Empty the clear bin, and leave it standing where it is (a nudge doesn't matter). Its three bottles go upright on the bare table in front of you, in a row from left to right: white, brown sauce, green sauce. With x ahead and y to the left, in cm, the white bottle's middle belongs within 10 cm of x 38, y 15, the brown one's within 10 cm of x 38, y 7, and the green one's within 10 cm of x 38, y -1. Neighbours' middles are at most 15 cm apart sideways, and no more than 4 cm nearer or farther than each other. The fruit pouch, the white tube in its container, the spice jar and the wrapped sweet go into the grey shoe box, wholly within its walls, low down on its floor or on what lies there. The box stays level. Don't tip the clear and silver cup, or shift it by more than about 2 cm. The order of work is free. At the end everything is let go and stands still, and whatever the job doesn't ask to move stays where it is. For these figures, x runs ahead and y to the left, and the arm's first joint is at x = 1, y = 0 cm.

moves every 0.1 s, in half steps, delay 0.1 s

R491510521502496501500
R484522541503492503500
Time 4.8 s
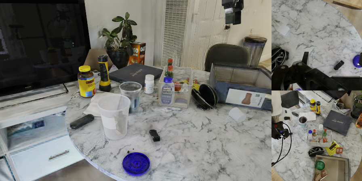C527 R572519385513597478437490423088e643422317

R466544583508484506460
R453560620510478508460
R442574650513474509462
R438580665513470509472
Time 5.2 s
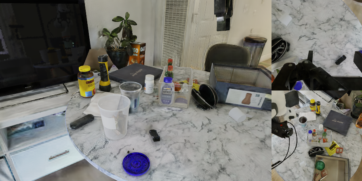C527 R568524394509598482443491418069e639422322

R436582674513470509483
R434582676514468507493
R434580676515468509500
R433580677515468509500
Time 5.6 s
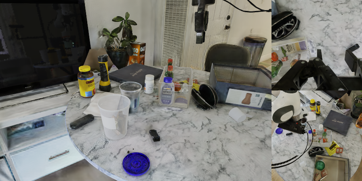C527 R559537416505599490455493411046e626426336

R437572663514470507500
R442566651512474507500
R451550622510478506500
R462536599510482506500
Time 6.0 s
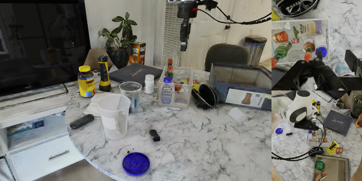C527 R551548436502600497468497405046e615433350

R474518567505488505500
R483504544505494503500
R489496528
R492492519
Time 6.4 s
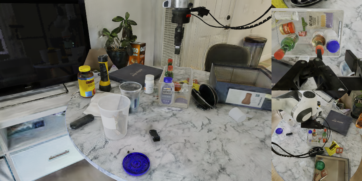C527 R548552444501600499473499404046e611438356

R494492516
R495494514
R497496513
R498500509
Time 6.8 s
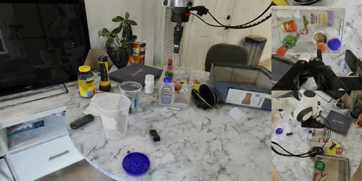C527 R547551446500600500473500404046e611438356

R500502506
R501504502
hold
hold
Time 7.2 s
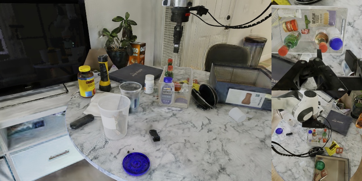C527 R547551447500600500474500404046e611438357

hold
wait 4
R497516505
R492536510
R483574521
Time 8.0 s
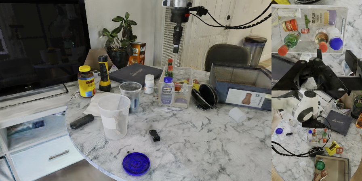C527 R546552447500600500474500404046e610439358

R475608531502502501500
R475620531
R478620526
R484596519
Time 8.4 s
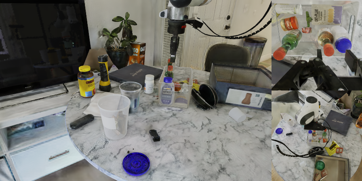C527 R544565450499600502474501403046e607444362

R487572514
R490546509
R491530506
R493518504
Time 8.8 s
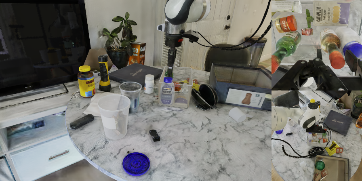C527 R543577451500600502474502403046e603451367

R494514502
R494508502499502502460
R496506499499502502460
R496504499499502502460
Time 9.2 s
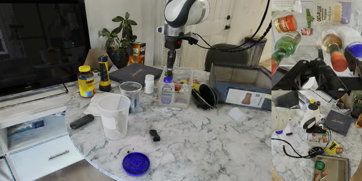C527 R543579452500600502474502403037e602452368

R496502499499502502468
R496502501499502502477
R496502501498502501477
R496502501498502501477
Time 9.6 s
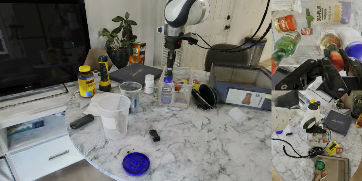C527 R543579452499600502474501403023e602452368

R496502499
hold
hold
hold
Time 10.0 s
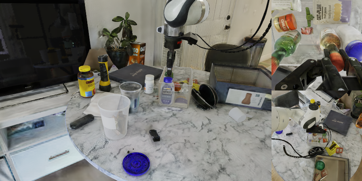C527 R542579452499600501473501404023e602452368

R507480496
R514460496
R521416494
R530374494497500497490
R535330493
R539302490
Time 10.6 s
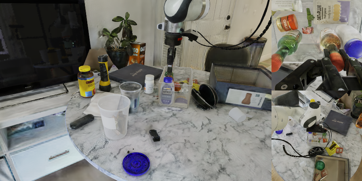C527 R543573453499600501473500404023e604450367

R540308487
R539326484
R537366482
R533400485
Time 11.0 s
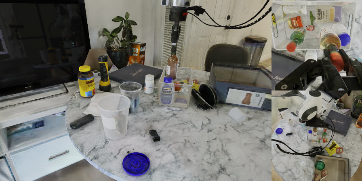C527 R546549453498600500472500404023e610441361

R528438489
R523462492
R521474492
R519478493
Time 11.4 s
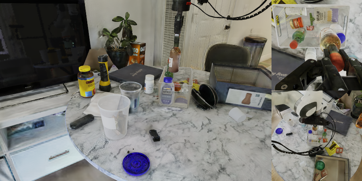C527 R547541452498600500472499404023e612438358

R519478493
R517478494
R517478495
R514480496
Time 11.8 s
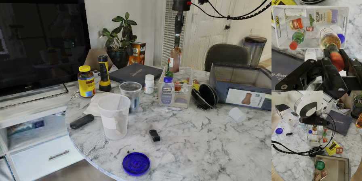C527 R548541452499600499473499404023e613438357

R510486497
R507494496
R503502495
R501508496
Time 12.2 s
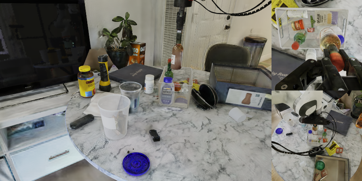C527 R549538452500600500473500404023e614437356

R499508496
R498504499
R496502501
R495500503
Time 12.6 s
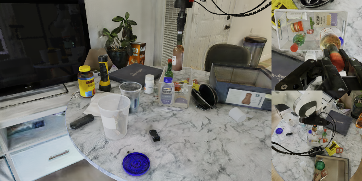C527 R550539451500600499473500404023e614437356

R495500503
R497500503
R497500503
R497500505
R497500505
R499500504
hold
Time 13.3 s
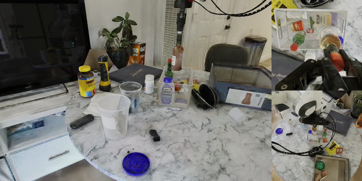C527 R550539451500600500473500404023e614436356

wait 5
R505502478
R509504456
R520506410
R531504372
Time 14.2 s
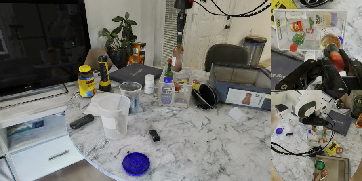C527 R550540449500600500473500404023e615435354

R539502341
R547498324
R551498317
R554498318
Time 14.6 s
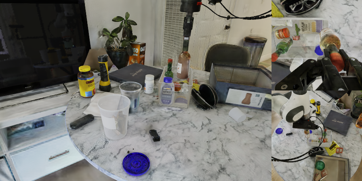C527 R553542430501600499473499404023e621429344

R555508322
R552516327
R547542341
R543564354
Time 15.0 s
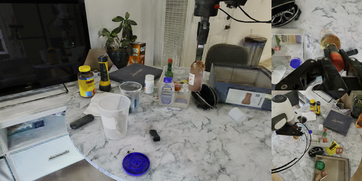C527 R559544405501600499473499404023e631423329

R534598384
R526624409
R516630444
R506630469
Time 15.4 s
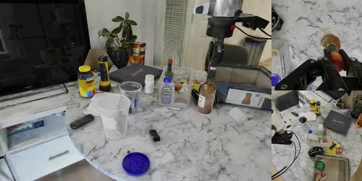C527 R564558387500600500473500404023e634422324

R498610492
R493592504
R489566507
R490548509
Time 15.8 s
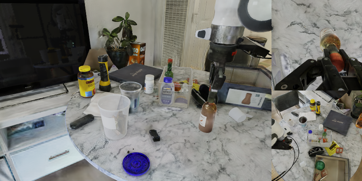C527 R566574383500600500473500404023e627424331

R492532508
R494522508
R494512508500500500539
R494508510500500500539
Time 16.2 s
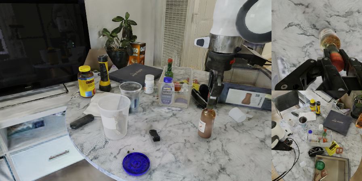C527 R566579382500600500473500404024e623426335

R494504510500500500538
R494504508499500498528
R496504507498500499519
R496506507498502499509
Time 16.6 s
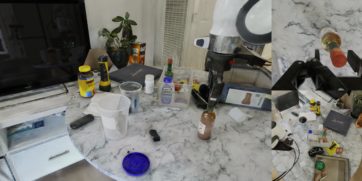C527 R566579383499600501473501404058e623426335

R498506507
R499508504
R501508502
R502506499
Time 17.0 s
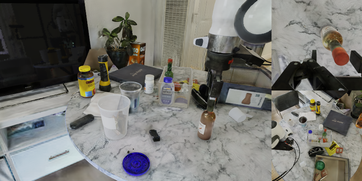C527 R565579384499600501473501404063e622426336

hold
hold
R501498496
R501496496
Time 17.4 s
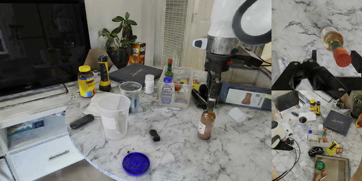C527 R565581384500600500473500404063e621426337

R501496498
R501496498
R500496500
R500496500
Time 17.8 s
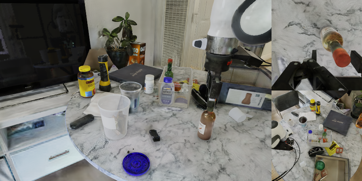C527 R566581384500600500472500404063e621426337

R500496500
hold
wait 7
R501474498
R501448498
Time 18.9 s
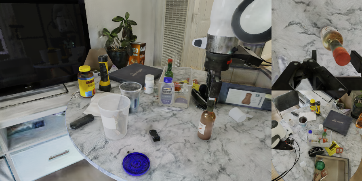C527 R565580384500600500472500404063e622426336

R493404514
R484368533
R463390580
R449426623
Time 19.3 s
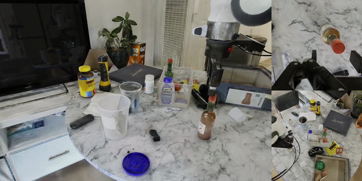C527 R564568386500600499473499404063e627424331

R440476658
R433514679
R423540690
R417550695497500495500
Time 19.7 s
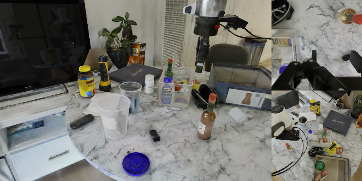C527 R556557405498600501473501404063e626425334

R418552685497500495500
R423548673
R437542638
R450538610
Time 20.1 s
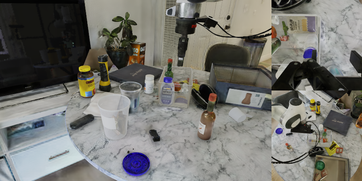C527 R546560428498600500473500404063e614433350

R467532573
R481528546
R491524527
R495520520
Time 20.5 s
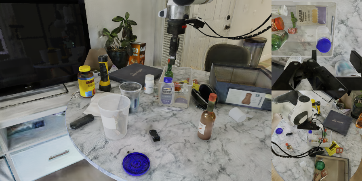C527 R542562437499600500473499404063e609439357

R498518515
R501514510
R501508504
hold
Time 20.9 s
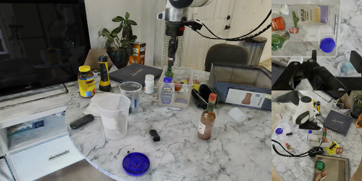C527 R541564440500600499473499404063e608441359

hold
R499496498
R501496498
R501496496
R501498496
R501498498
R503498497
R504498499
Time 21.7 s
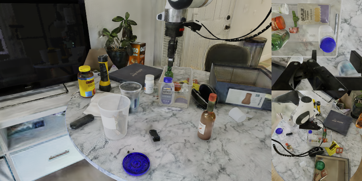C527 R541564440500600499473499404063e607442359

R504498499
R504498499
R503498497
R503498497
R503498497
R503500497
R503500497
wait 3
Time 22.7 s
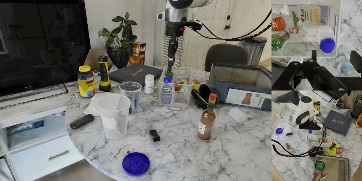C527 R541564439500600499473499404063e608441359

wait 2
R493520504
R486540508502500501500
R480570511
R475598517505502503500
R479602516
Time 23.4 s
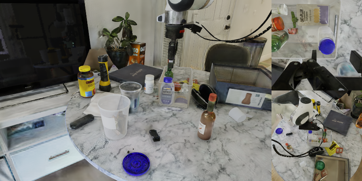C527 R541568439500600499473499404063e607442360

R484596517
R486572516
R486552516
R486534518
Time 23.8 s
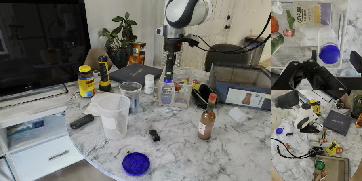C527 R540580439500600500473500404063e603447364

R484526519
R484520519503502503460
R486518518503502503460
R486516516502502501460
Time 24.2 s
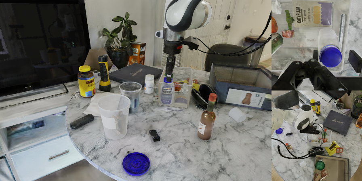C527 R540582439500600500473500404053e602448364

R486516516502502501460
R486516516502502501460
R486516516502502501460
R488516516502502501460
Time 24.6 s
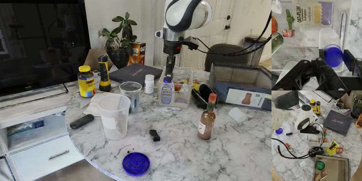C527 R540582439500600500474500404040e602448364

R489516513
R490516511
R492516508
R492516508
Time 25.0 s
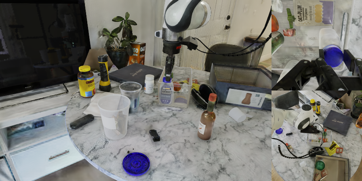C527 R540582440499600501473501404040e602449365

R498496507
R504478507500502500490
R512440505
R520402505498502499490
R527362499
R531332494
R536334487
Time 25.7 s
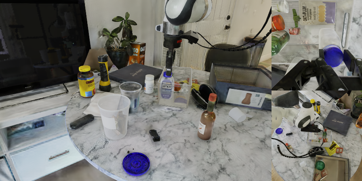C527 R540574442499600502472501404040e604446363

R537348482
R536382480
R532412479495496497490
R528446480495496497490
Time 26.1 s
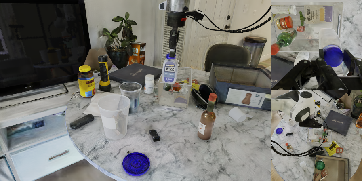C527 R542554443499600502471502404040e610438357

R524468481495496497490
R522480482496496499490
R520484482496496499490
R520484482496496499490
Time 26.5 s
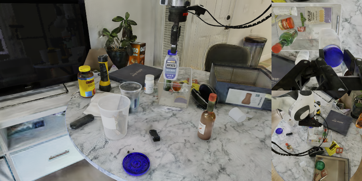C527 R543551443499600502471502404040e611437355

R518482483496496499490
R517482485
R513482486
R505488488
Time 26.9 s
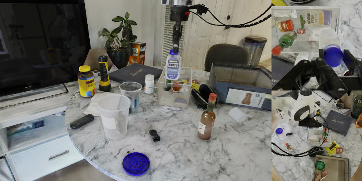C527 R545549442500600501472501404040e612436354

R499496490
R497502495
R496506499
R497506503
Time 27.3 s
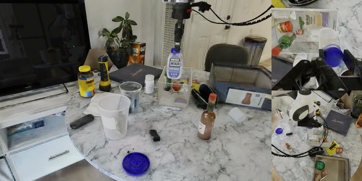C527 R546548440500600500473500404040e614435353

R495504505
R495502505
R495502505
R493502504
R493502504
R493502504
R493502504
R495502505
R495502505
R495502505
R497500505
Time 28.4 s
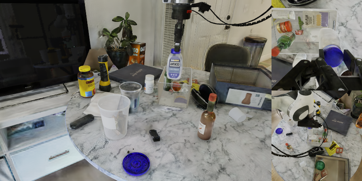C527 R546548440500600500473500404040e614435353

hold
hold
hold
hold
